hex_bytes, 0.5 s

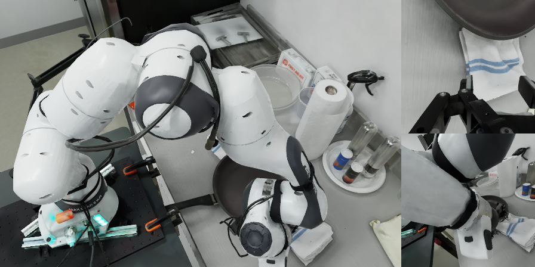R 260 955 313, 43 85 30, 69 -52 51, 57. Camera 1064, 0 81 59, 100 0 0

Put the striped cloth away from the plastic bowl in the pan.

7B67E784C7E17D9845539
